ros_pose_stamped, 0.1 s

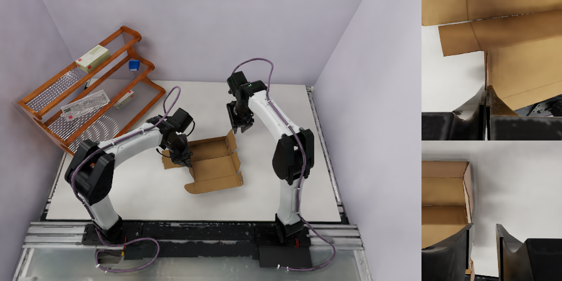R 379 -147 133, 24 5 -97, 23 -97 1, 27. L 246 43 88, 11 -32 -94, 24 -91 34, 2. Camera -184 1 969, 52 -4 -85, 0 -100 5
right_pose: {position: {x: 0.3791, y: -0.1466, z: 0.1333}, orientation: {x: -0.986, y: -0.114, z: -0.121, w: 0.009}}
right_gripper: {position: 0.0274}
left_pose: {position: {x: 0.2458, y: 0.0433, z: 0.0879}, orientation: {x: 0.977, y: 0.129, z: 0.035, w: 0.168}}
left_gripper: {position: 0.0016}

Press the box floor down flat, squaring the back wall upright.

right_pose: {position: {x: 0.3751, y: -0.1353, z: 0.1350}, orientation: {x: -0.986, y: -0.114, z: -0.118, w: 0.009}}
left_pose: {position: {x: 0.2460, y: 0.0432, z: 0.0879}, orientation: {x: 0.976, y: 0.130, z: 0.035, w: 0.168}}
left_gripper: {position: 0.0000}
